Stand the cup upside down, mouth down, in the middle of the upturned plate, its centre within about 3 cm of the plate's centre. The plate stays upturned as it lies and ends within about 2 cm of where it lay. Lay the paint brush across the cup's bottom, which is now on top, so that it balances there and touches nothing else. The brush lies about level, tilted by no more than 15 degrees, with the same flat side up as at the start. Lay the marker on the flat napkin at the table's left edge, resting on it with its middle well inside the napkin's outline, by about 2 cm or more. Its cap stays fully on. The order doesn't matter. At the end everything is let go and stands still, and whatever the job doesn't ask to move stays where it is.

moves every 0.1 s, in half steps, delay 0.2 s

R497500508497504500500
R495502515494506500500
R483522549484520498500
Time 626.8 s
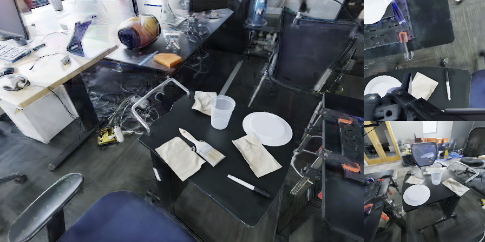C544 R587527320521597486438502422088e691459319

R471542580476534498500
R456578611465548498500
R448606626459554497500
R445626631456558497500
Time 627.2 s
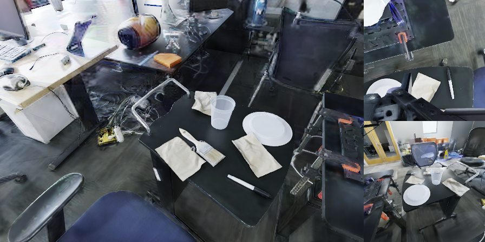C544 R584532329520595476428497431088e686457321

R444634633455558496500
R443634631455558496500
R440634634455558496500
R437634637456558497500
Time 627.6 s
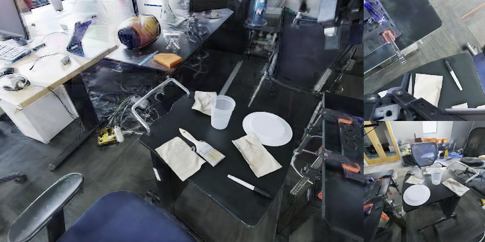C544 R578550349510587452411486457088e671453329

R434632640456558497500
R429630647456558497500
R428632651456556497500
R426634655458556496500
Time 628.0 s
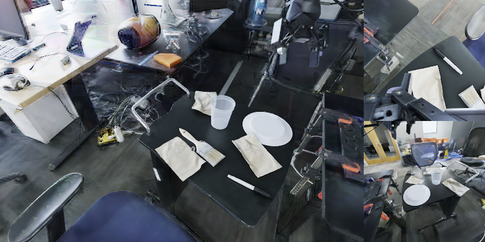C544 R571570368493574433402482490088e651454346

R426638658458556496500
R428638656456554497500
R431636654455554499500
R434634651456552500500
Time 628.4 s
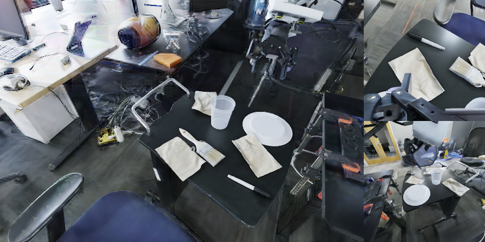C544 R563590389472560425404486525088e632465368

R435632650456552500500
R436630621460544499500
R432630594465538498500
R431626546475524499500
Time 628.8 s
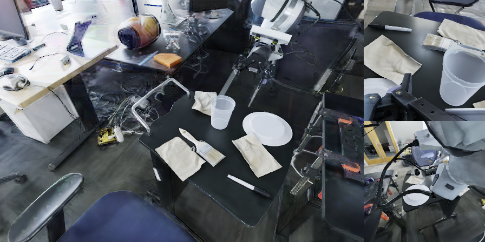C544 R555613410449545427416494554088e620487390

R429620509480514499500
R438600490487506501500
R445584486492504500500
R459556497
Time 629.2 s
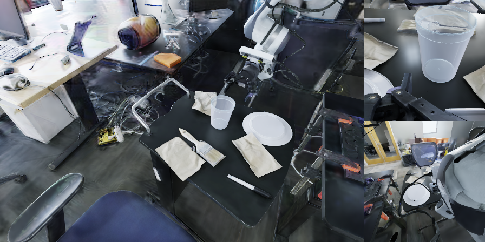C544 R548630410444537426420499561088e616504398

R470534506
R477516514
R483504516
R485500517
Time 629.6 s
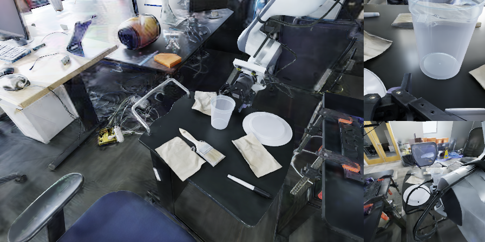C544 R546636408443536426421500561088e614511400

R485500514
R487502512
R488502511
R490502510
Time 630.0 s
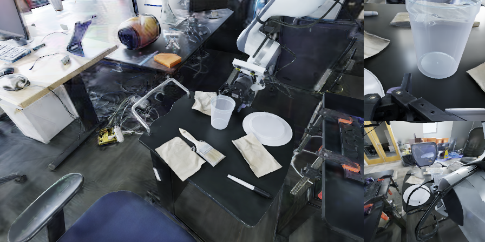C544 R545636409443536426421500561088e614511400

R493502507
R496504501
hold
hold
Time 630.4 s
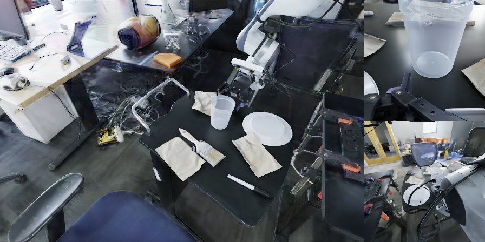C544 R544636410443537427421500562088e614511400

hold
hold
hold
hold
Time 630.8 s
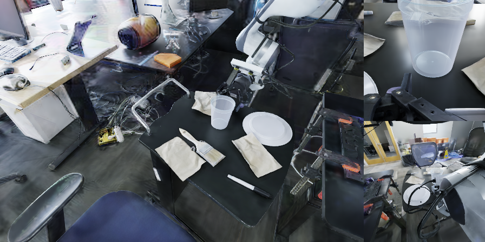C544 R543636410443537427421501562088e613512400

R499494496
R497492491500498500500
R488486473500492500500
R481482454500488500500
R473482440501484499500
R472482430501480499500
R475484430503480497500
R479486432503480497500
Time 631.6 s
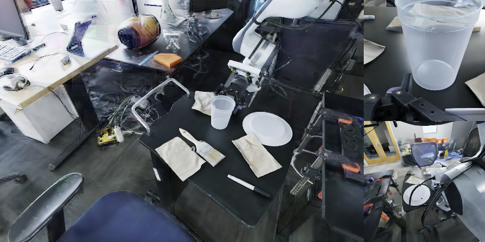C544 R539636403446536424418500558088e611512398

R489488445503484497500
R496488455503486497500
R505488470503490497500
R510488482503492497500
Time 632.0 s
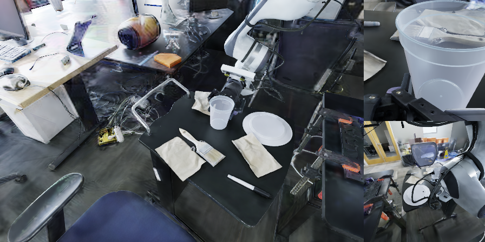C544 R533636393452536420414500551088e607512395

R514488489503494497460
R516488493501494499460
R516486493501496499460
R514486495501496499460
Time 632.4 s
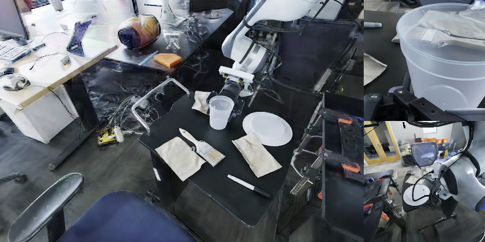C544 R533636392453536420414500550077e607511394

R514484495501496499460
R513480493501496499460
R511466495509498495490
R511454495516500491490
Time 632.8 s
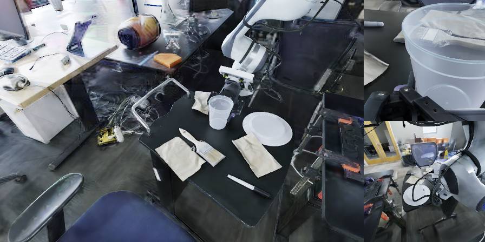C544 R533635392454537419413500549077e607510393

R514454495537500476490
R517458492556500466490
R523468489572498457490
R529474487581498451490
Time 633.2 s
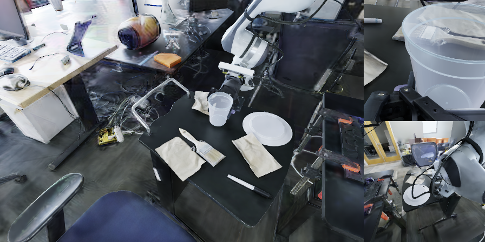C544 R533633394457551426413500550077e606501387

R537480487585498450490
R543486490585500450490
R545490496583500451490
R547492503583502451490
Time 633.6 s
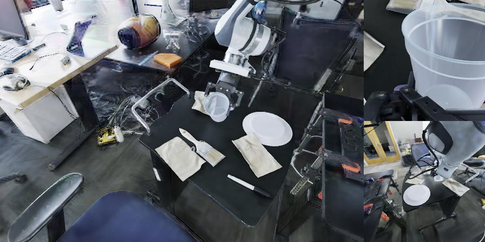C544 R533631395475586456413500549077e603486368

R545500507580502454490
R539508510579502455490
R534526512566502462490
R526544519557502468490
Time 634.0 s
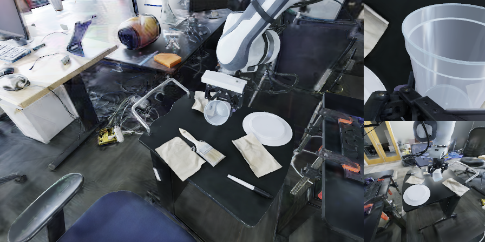C544 R537630393501600500413501550077e598482344

R522556526540500478490
R519560534529500484490
R510546537517498489490
R503530535510498493490
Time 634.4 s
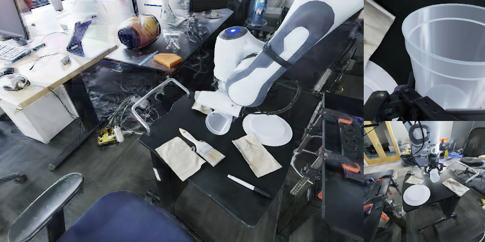C544 R540636392510598518414500550077e594487330

R498514530504498496490
R498506521
R500504517503500497514
R501504516503500497511
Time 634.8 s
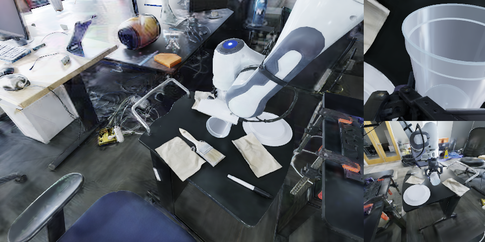C544 R540639394512597522414499550077e591491328

R501506516502498496511
R501506513502498496506
R503506509494498500500
R503506503489500503500
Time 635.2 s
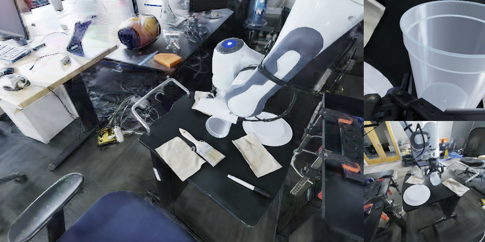C544 R540639396512597523413499550088e591492328

R501502499464500517500
R500498494444498531500
R495488494422498546500
R494472500415498553500
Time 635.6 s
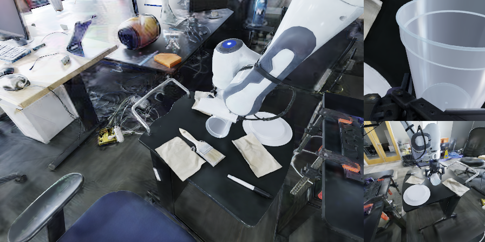C544 R541643396509599513414501551088e592491338

R490464501434498543500
R485460493429496548500
R481464477424496550500
R477470467416496554500
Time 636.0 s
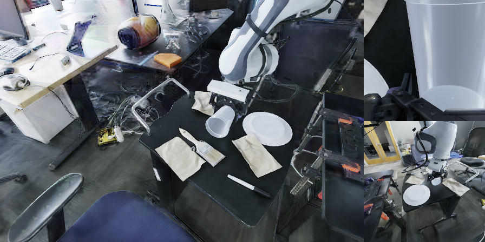C544 R543642400489597477415502552088e601488366

R478476480415498558500
R478486491426500553500
R475494494435500548500
R471500489455500534500
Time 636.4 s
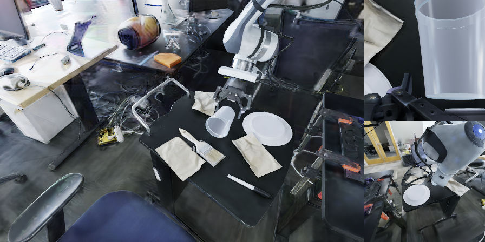C544 R544638397466571438414503551088e611493386

R465500486471500525500
R465496483485498517500
R468490484493498513500
R473486487495500510500
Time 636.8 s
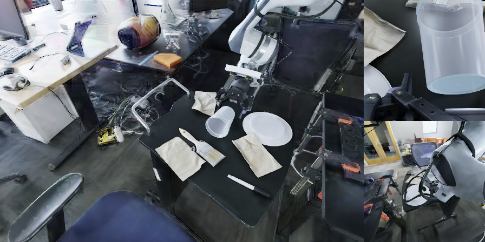C544 R544639398460558429414503550088e614500395

R479484490497500508500
R487488493497500506500
R495494494
R499498496
